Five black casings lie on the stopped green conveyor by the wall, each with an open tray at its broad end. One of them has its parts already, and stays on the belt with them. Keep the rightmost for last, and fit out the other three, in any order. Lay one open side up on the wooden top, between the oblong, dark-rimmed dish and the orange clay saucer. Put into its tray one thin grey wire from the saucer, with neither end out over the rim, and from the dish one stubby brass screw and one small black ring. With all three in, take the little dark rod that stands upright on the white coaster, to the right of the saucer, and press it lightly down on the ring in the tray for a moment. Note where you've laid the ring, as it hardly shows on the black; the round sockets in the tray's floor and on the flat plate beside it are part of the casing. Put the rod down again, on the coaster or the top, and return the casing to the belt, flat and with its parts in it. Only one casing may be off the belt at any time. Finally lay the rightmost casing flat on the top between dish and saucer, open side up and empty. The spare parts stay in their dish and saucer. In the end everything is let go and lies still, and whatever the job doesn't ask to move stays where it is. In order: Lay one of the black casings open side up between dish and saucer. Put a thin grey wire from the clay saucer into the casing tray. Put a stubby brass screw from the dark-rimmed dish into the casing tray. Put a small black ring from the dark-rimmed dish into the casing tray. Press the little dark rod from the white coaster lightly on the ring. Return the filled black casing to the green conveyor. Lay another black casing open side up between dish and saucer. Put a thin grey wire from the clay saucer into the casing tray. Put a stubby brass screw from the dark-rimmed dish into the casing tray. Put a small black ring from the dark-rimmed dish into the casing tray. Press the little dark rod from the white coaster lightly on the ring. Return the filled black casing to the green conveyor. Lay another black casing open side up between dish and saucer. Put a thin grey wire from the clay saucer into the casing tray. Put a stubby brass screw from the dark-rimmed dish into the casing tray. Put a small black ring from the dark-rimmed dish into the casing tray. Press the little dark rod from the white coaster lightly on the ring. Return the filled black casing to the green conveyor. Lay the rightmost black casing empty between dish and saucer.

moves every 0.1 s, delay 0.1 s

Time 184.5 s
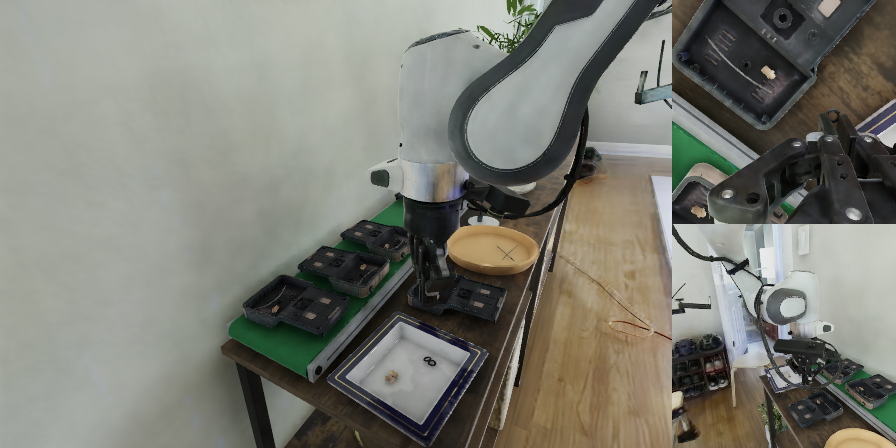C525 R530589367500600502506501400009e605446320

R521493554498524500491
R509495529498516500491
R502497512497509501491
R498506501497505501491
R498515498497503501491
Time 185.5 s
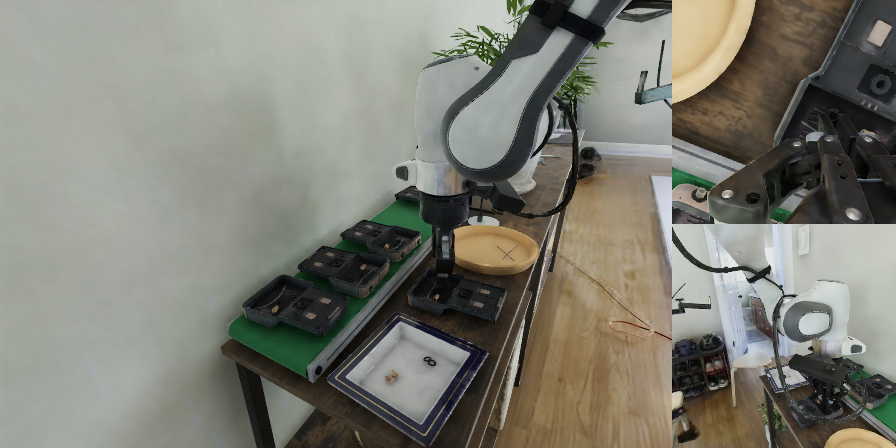C525 R539596384502600500481501402009e603451328

R495500502
R495498502
R495498501
R496498501
R496498501
R496498501
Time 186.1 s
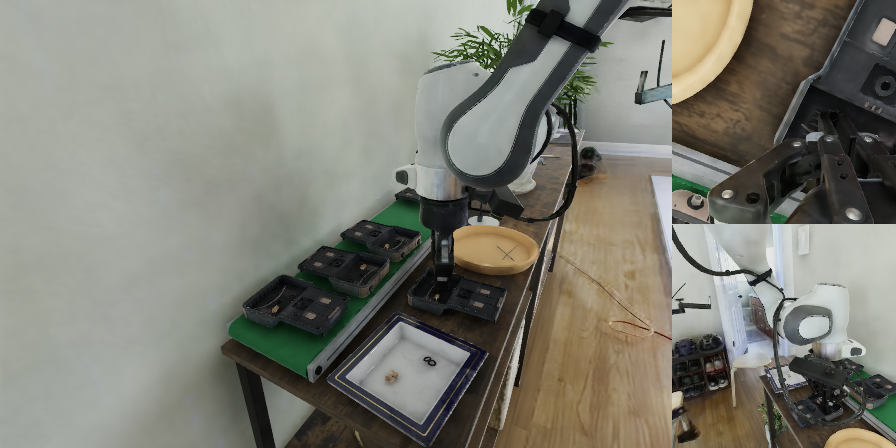C525 R539597384501600500481501402009e603451329

R498498500
R499498500
hold
hold
hold
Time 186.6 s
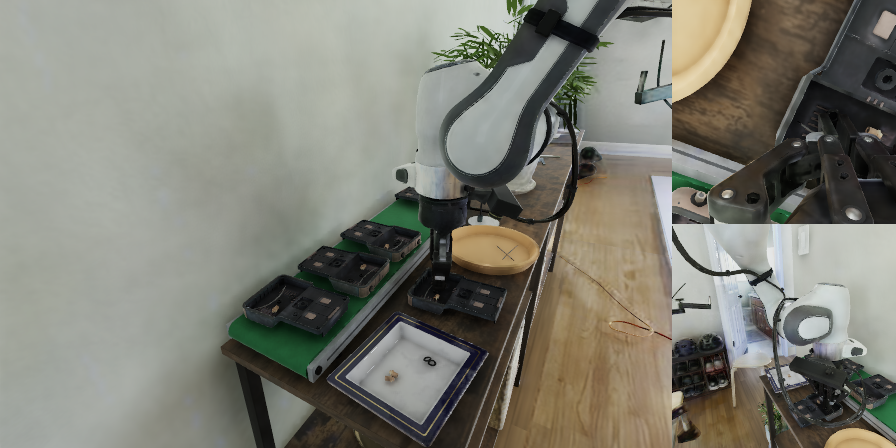C525 R538597384500600500479500402009e603451329

hold
hold
hold
R500499499500500500514
R500499499500500500511
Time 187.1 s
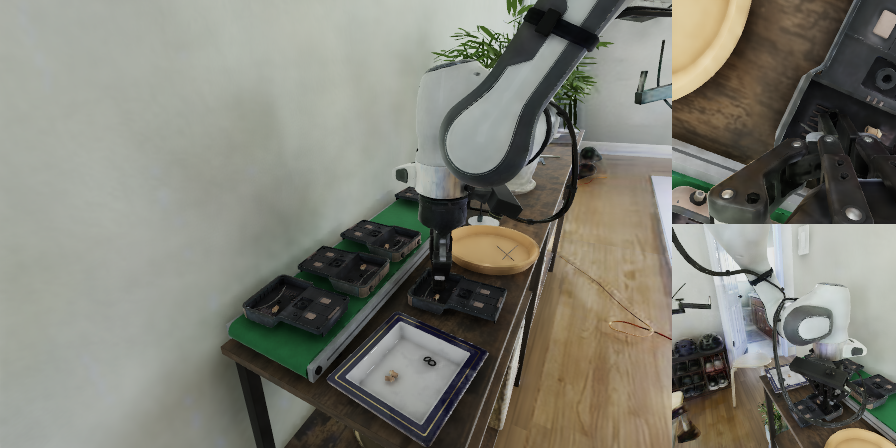C525 R538597384500600500480500402009e603451329

R501487499500500499511
R501476500
R503457502500502499500
R506442502499504499500
R516443514499515499500
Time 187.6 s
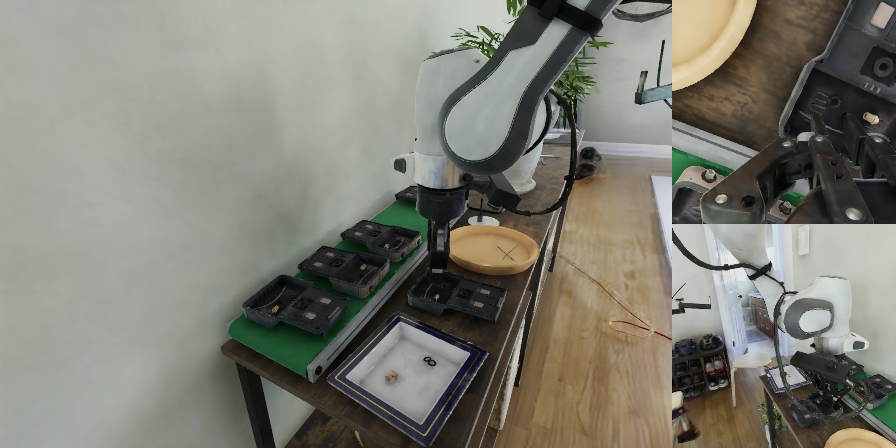C525 R537591385499600501479501402020e605449328

R525450525499525498500
R537470542498540498500
R544486554498551497500
R547497562498557497500
R546502565498560497500
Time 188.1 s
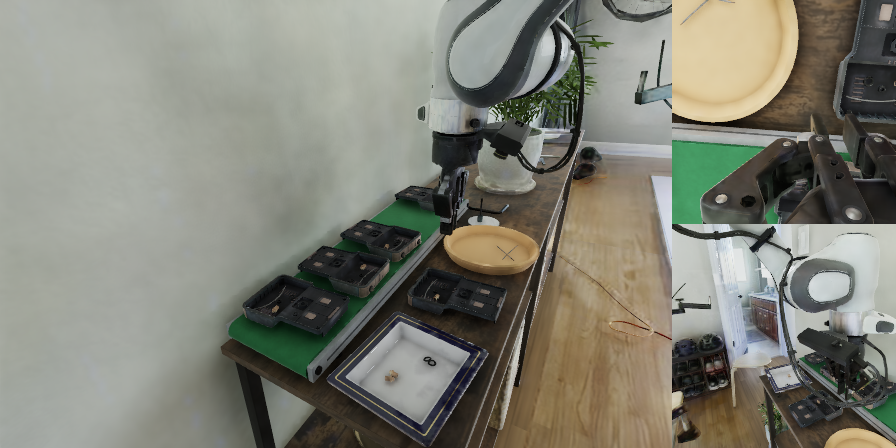C525 R547576399498600501442499418020e612444325

R543504567498561498500
R540505568498562498500
R539506569498562498500
R539506570497562497500
R537506569497561497500
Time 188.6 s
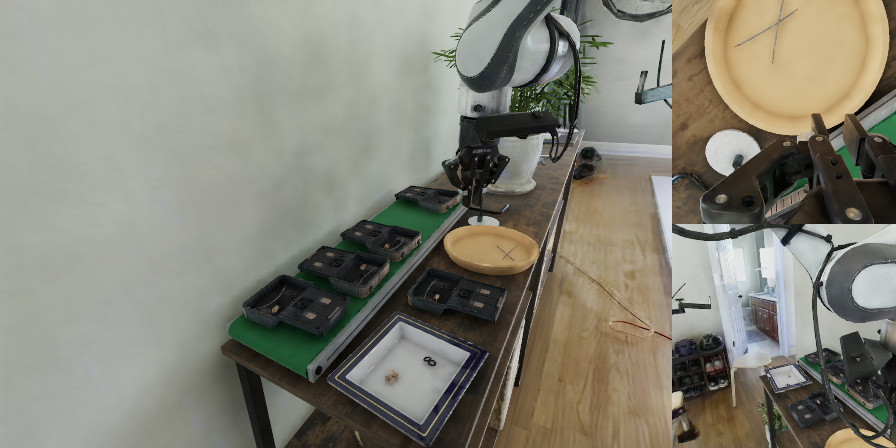C525 R565575425497600502402498483020e612449333

R536505568498559497500
R529506558498550497500
R523507548498542497500
R512513531498528497500
R505518519498518497500
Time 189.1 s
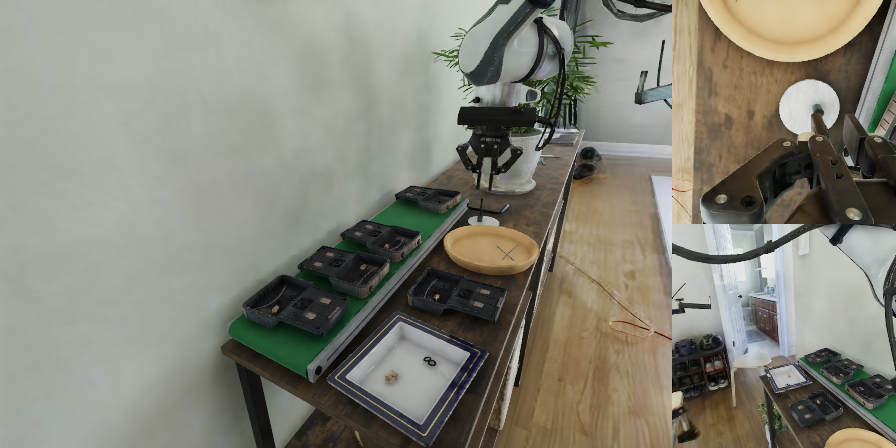C525 R578576446498600502410497543020e611457342

R500516509498510497500
R499511504498506497500
R500505502498504498500
R501501501498503498500
R501499500499502498500
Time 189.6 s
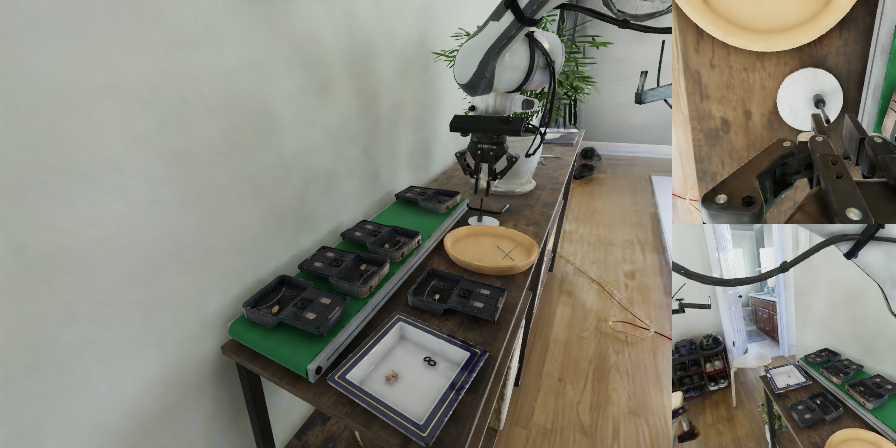C525 R579580450498600501416498555020e609462346

hold
hold
R501509499
R501517500
R502520502
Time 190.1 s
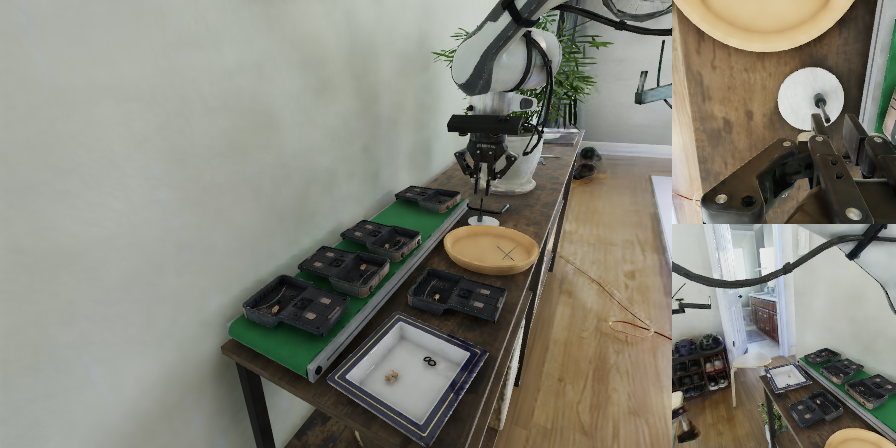C525 R579581450500600500418500557020e608463347

R501521503
R500517505
R499513506
R499507506502500502500
R499504506502500502500
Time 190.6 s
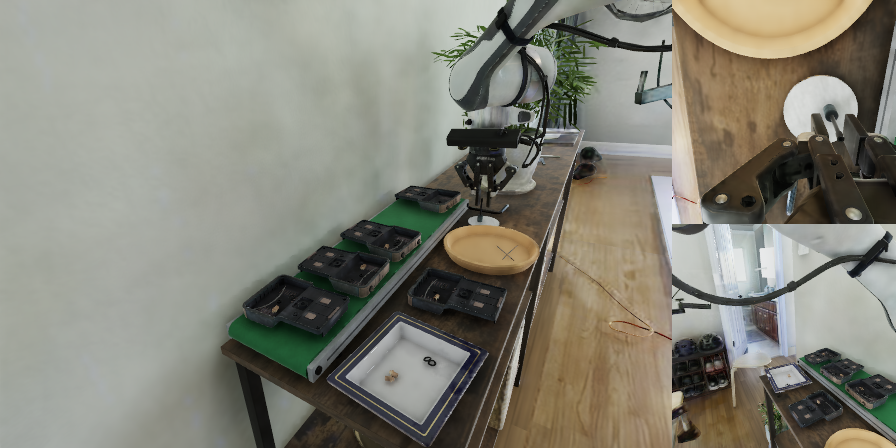C525 R580587449502600498418503557020e607467348

R499501506503500502500
R499500506503500502500
R499500505503500502500
R500501505502500502500
R500501503
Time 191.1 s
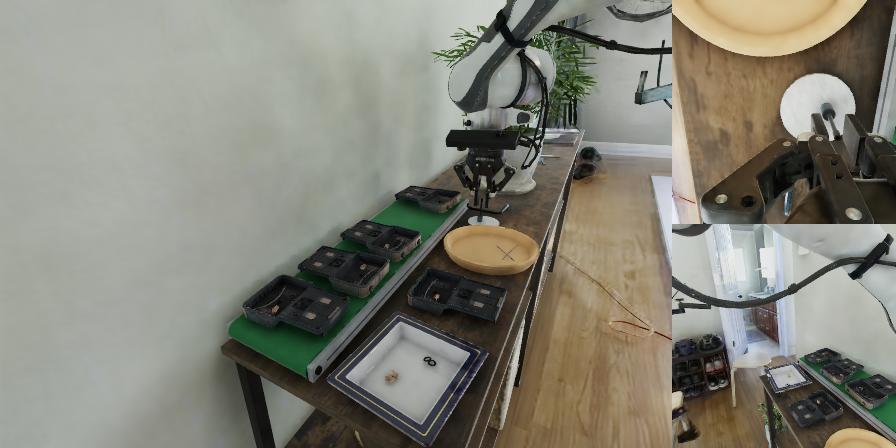C525 R580588450501600499418502557020e606467349

hold
hold
R498501498
R499501498
R500500498
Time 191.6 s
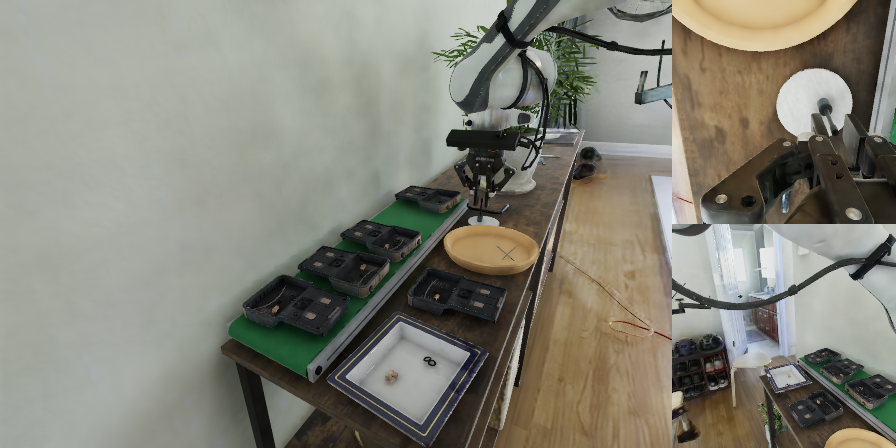C525 R580588451500600500418500557020e607467349

R501500498
R501500498
R501500498
hold
hold
